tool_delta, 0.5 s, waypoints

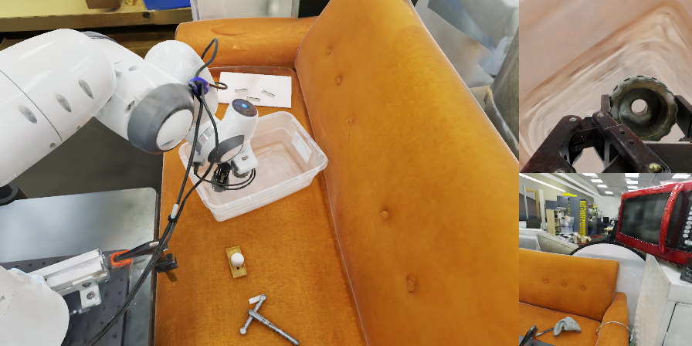R -127 946 690, -26 96 3, 14 1 99, 61. Camera 984, 0 79 61, 100 0 0

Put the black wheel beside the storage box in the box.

R501501500500499500515
